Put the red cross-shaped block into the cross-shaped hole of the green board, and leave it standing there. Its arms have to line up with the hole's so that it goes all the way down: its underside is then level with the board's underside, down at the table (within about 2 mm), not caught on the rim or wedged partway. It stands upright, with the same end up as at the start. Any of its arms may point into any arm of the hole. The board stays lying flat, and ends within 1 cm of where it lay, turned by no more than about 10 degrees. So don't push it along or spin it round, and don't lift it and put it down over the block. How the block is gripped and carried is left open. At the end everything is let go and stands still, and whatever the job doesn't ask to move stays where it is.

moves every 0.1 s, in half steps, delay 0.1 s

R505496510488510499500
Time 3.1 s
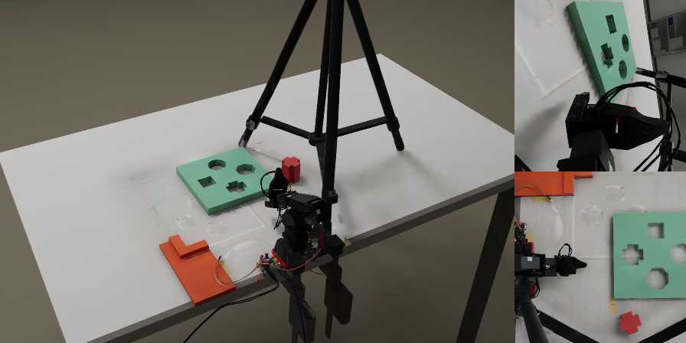C536 R502702514458552574503419559077

R507494518474522500500
R509492521472526502494
R509492521472526500494
R510492523472526502492
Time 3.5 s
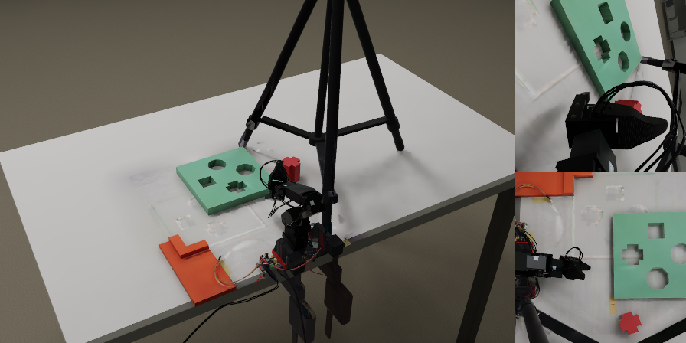C536 R503700518469565569513431571074

R510492525474526502494
R510496527474526502494
R512496529474526502500
R512500529472526502495
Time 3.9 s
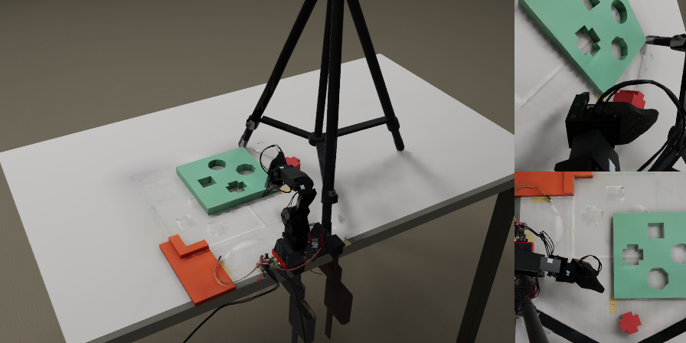C536 R505699524480577560527445579067

R512500531474528504500
R514502531474528502495
R516500533476528502500
R518502535476528502495
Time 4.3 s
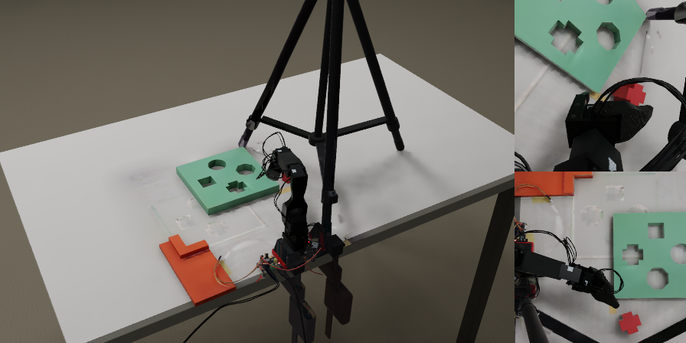C536 R507699530488586550541459581063

R518504535476528502500
R518504533478526503494
R518504529482522503500
R516504523484520503500
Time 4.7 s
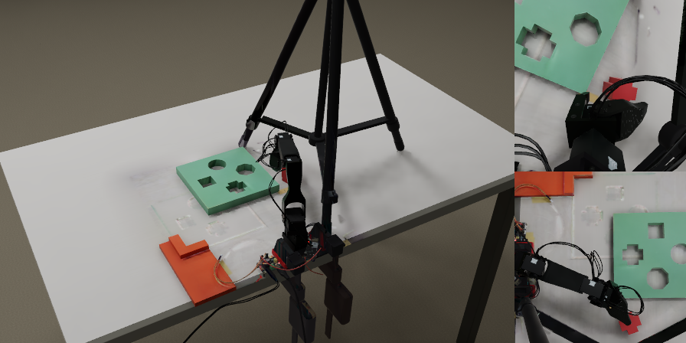C536 R511699538495593536558473577057

R509504511490512501500
R507504510494508500500
R509502509492510501500
R511502509490512501500
